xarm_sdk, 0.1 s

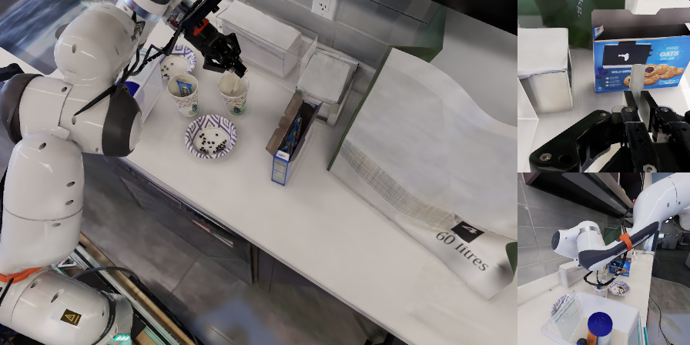R 673 125 191, 12 -87 -47, -99 -14 0, 12. Camera 167 -360 974, 35 29 -89, 65 -76 0
arm.set_servo_cartesian([673.3, 125.4, 191.4, 179.5, -61.8, -81.6])
arm.set_gripper_position(116)

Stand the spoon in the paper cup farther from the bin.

arm.set_servo_cartesian([676.1, 133.1, 158.7, 179.8, -61.9, -81.9])
arm.set_gripper_position(0)
